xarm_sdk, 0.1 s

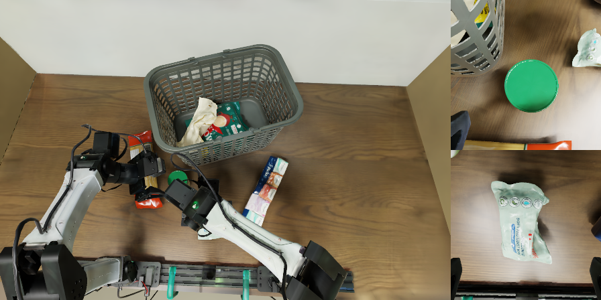R 172 5 127, 9 -1 -100, 2 -100 1, 97. L 277 160 139, 17 -64 -75, -96 -28 2, 100. Camera 70 -45 893, 38 1 -93, 4 -100 0
right.set_servo_cartesian([171.9, 4.6, 127.2, 179.2, -5.0, 1.5])
right.set_gripper_position(782)
left.set_servo_cartesian([276.7, 159.8, 138.7, 178.4, -41.2, -73.0])
left.set_gripper_position(806)

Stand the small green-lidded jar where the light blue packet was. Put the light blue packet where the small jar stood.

right.set_servo_cartesian([172.2, 5.0, 124.8, 179.2, -4.8, 1.8])
right.set_gripper_position(772)
left.set_servo_cartesian([276.5, 159.5, 136.6, 178.4, -41.1, -73.0])
left.set_gripper_position(809)
